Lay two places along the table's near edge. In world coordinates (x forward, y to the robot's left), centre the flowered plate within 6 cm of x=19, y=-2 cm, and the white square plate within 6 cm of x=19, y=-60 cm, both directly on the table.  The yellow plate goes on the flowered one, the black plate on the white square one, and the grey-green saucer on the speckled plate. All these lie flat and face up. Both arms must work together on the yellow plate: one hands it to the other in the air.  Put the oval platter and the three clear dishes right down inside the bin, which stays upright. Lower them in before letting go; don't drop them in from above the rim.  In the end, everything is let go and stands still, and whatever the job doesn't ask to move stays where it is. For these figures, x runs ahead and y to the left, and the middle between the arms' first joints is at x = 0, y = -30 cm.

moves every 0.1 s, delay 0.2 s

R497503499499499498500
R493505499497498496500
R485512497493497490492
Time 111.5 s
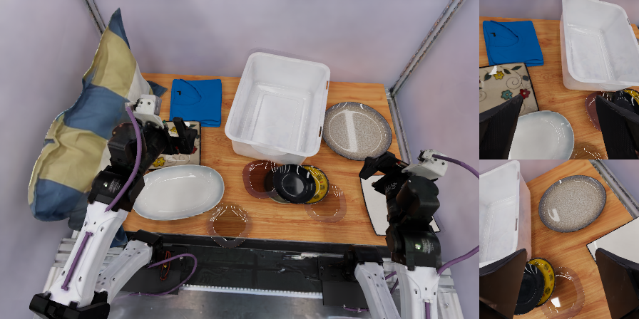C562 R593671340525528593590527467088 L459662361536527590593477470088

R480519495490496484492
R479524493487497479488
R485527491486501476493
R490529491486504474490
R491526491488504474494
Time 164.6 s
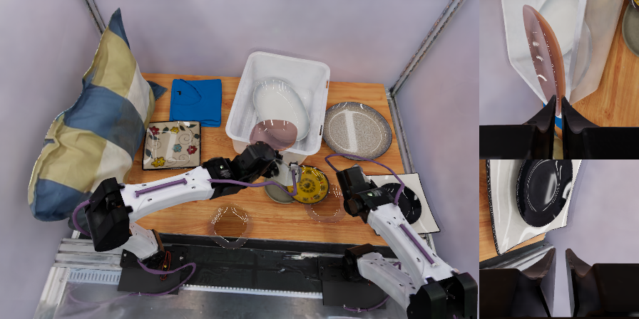C562 R612712323571560536553420529015 L520686361551555566491580441004

L520505535502514501497
L522507534502516501497
L524508542502517502497
L519508535502513501497
L516512534502512501497
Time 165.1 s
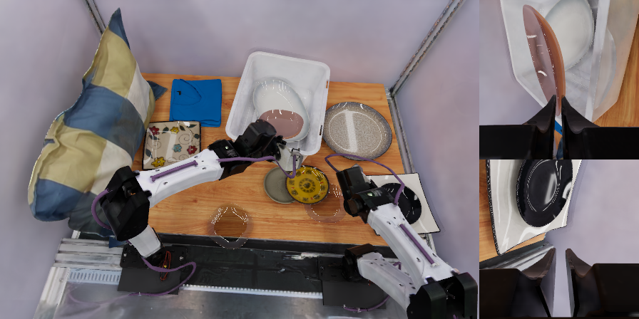C562 R612712323571560536553420529015 L524687375555557561481579442004

L517516532502512501497
L518518540502512501497
L514516534502510500497
L512519533502509500497
L512520532503508499497
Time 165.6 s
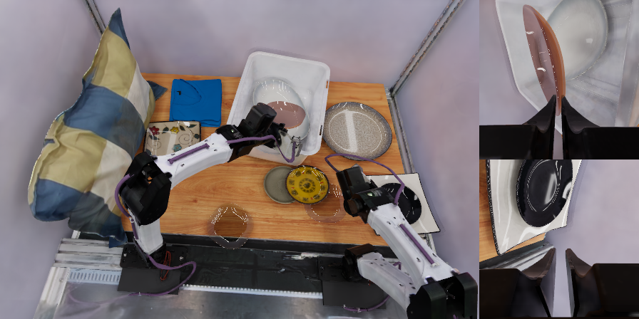C562 R612712323571560536553420529015 L527693389556560557474578443004

L515522538503508499497
L512519532503507498497
L510522533503507499497
L510522533503507499497
L513523540504507498497
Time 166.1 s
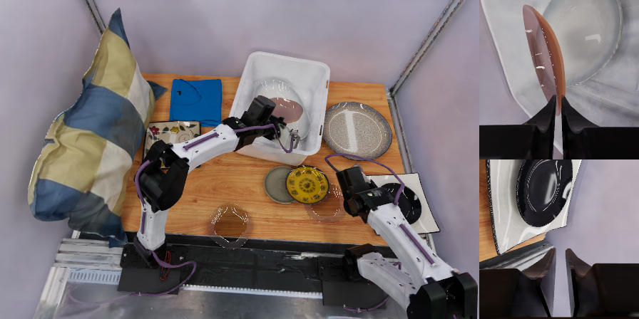C562 R612712323571560536553420529015 L528701399555562556470577443004

L510519533503506498497
L508523532502506499497
L508523533502507499497
L511525539503507499497
L508524530502507499497
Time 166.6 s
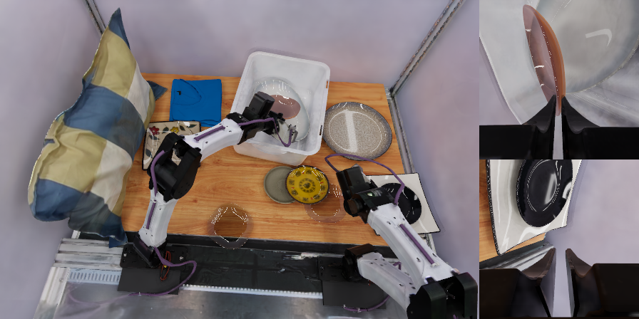C562 R612712323571560536553420529015 L529709411554563557469577444004

L505531526501506500497
L506530522501507500497
L509528523502507499497
L508525520502507498497
L505525514502506498497
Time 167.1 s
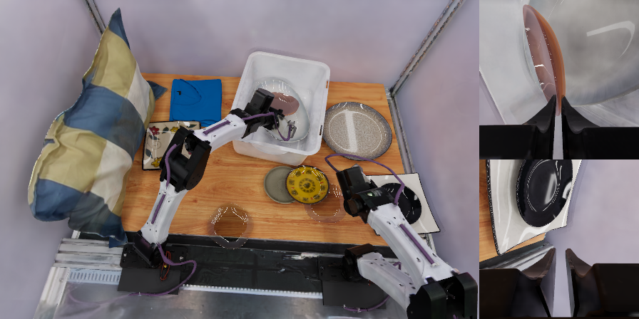C562 R612712323571560536553420529015 L530718421553563556467577445004

L505521509502506497497
L506517508503506497497
L507517506502506497497
L506521504501506497497
L504523503500506498497
